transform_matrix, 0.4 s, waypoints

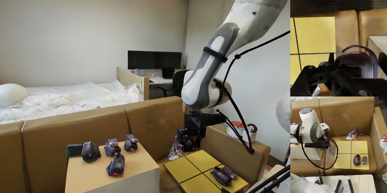R 346 5 379, -7 4 -100, 16 99 2, 73. Camera 1 467 776, 81 -52 -28, -54 -84 0
matrix: -0.985 0.156 -0.073 0.346 0.154 0.987 0.036 0.005 0.078 0.024 -0.997 0.379; gripper: 0.073

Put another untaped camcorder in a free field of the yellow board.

matrix: -0.987 0.161 -0.025 0.338 0.160 0.987 0.023 -0.041 0.029 0.019 -0.999 0.345; gripper: 0.032
